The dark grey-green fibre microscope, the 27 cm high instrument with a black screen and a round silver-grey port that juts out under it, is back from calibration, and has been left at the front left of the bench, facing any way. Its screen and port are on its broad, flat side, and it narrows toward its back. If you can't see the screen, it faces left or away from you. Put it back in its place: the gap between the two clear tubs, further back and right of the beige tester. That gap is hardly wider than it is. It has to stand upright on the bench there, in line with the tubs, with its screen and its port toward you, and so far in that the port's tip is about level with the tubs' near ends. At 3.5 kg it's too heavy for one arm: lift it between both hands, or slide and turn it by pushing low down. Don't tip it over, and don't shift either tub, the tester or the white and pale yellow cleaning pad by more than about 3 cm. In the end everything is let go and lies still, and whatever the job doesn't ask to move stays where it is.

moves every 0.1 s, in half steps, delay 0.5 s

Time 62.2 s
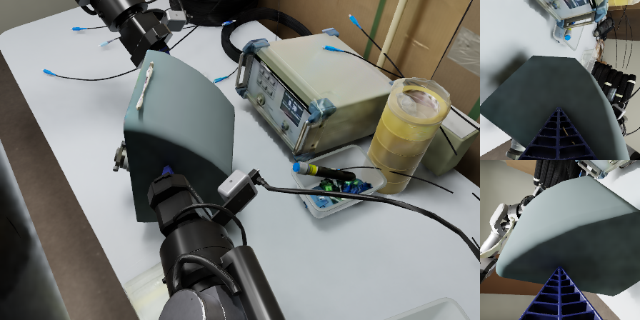C551 R470622344473519594537593492000e481611213 L471626394561559448550420468000e382562396

R536454473506514499500 L527460377474518488500
R535452475507514500500 L527458377474518488500
R531452475507514500500 L527458377476518489500
R530452476509514501500 L524456378478518490500
R531450477510514499500 L521456378479518489500
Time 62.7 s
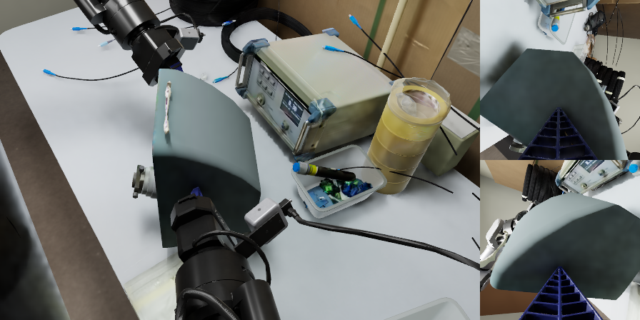C551 R483622332488527595538590479000e478605202 L479627382563551441547415477000e384567395

R531448477509514501500 L520460377480518490500
R527444480511512502500 L517462378481516493500
R525444480512512500500 L518462380482516491500
R524446482512512500500 L518460380482516491500
R522448484513510501500 L518460383484516492500
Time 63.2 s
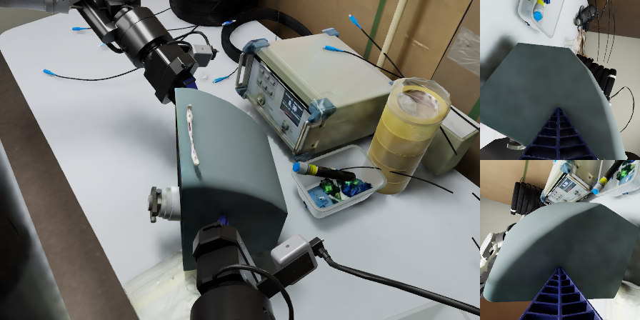C551 R494624320501534594536588468000e473599193 L486626370565544437543411483000e386571395

R520448487513510501500 L520458384485516490500
R521454485511512502500e483482486 L523456384487516491500
R520458484509510504500 L523456384487516491500
R519456489512508503500 L525454388487514491500
R521460490511510502500 L528456387488514492500
